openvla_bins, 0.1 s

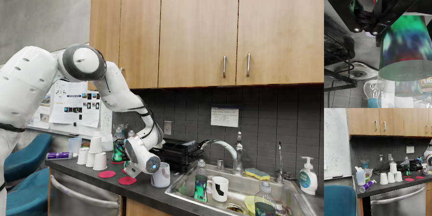R -189 283 936, -45 15 88, -89 -5 -45, 62. Camera 499, 4 -100 0

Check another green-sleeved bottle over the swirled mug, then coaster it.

128 128 128 128 128 129 254
